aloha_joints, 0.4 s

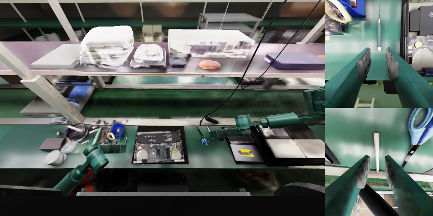R joints -38 41 -12 -96 23 48 -93, 444 -404 50, 42 8 -90, -18 98 0, 27. L joints 89 93 -56 -112 17 99 -45, 308 298 98, 35 0 -94, 1 -100 0, 26. Torso joints 14. Base. Camera 60 1 821, 64 0 -77, 0 -100 0
[1.560, 1.616, -0.973, -1.948, 0.293, 1.729, -0.790, 0.33, -0.661, 0.709, -0.216, -1.683, 0.405, 0.830, -1.630, 0.34, 0.014, 0.000, 0.000, 0.000]

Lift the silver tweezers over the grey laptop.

[1.560, 1.616, -0.973, -1.948, 0.293, 1.729, -0.790, 0.32, -0.682, 0.759, -0.208, -1.555, 0.424, 0.758, -1.664, 0.28, 0.014, 0.000, 0.000, 0.000]
